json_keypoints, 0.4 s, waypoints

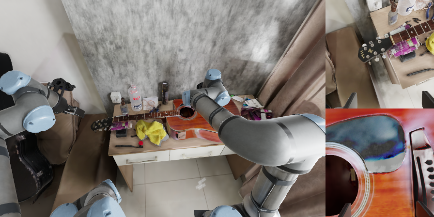R 616 -317 158, 9 1 -100, 3 -100 -1, 87. L 405 357 359, 39 -7 -92, -24 -97 -2, 87. Camera -86 -65 930, 68 0 -73, 1 -100 0
{"right": {"points": [605.6, -317.6, 277.0, 614.8, -263.0, 157.8, 617.8, -370.4, 157.2]}, "left": {"points": [358.6, 365.7, 469.5, 392.3, 305.1, 357.9, 417.7, 409.0, 360.4]}}

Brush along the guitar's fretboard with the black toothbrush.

{"right": {"points": [605.7, -317.5, 277.1, 614.8, -263.0, 157.8, 617.8, -370.4, 157.4]}, "left": {"points": [428.5, 286.9, 322.7, 408.3, 241.9, 201.0, 491.3, 308.8, 209.4]}}
